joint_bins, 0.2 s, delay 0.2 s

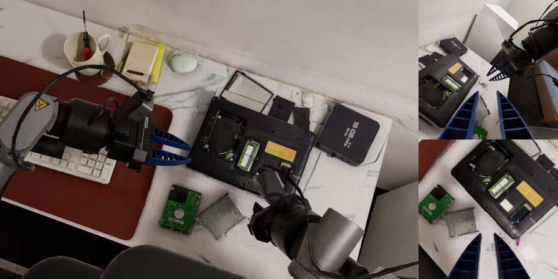R joints -32 -60 58 -130 143 -61 120, 284 -105 121, 28 34 -90, 71 -71 -5, 19. L joints -7 40 -9 -101 -73 -69 -44, 312 75 234, 10 -94 -31, -78 -27 56, 28. Camera 144 -34 1177, 22 7 -97, 32 -95 0

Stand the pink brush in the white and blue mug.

117 138 134 163 109 107 123 50 128 128 128 128 128 128 128 70
